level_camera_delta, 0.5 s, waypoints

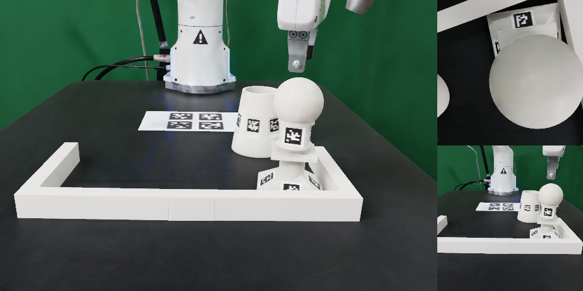R 100 68 501, 0 100 1, -29 1 -96, 79. Camera 249, 1 35 94, 100 -3 0

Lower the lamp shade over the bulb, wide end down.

R472538662500438500501
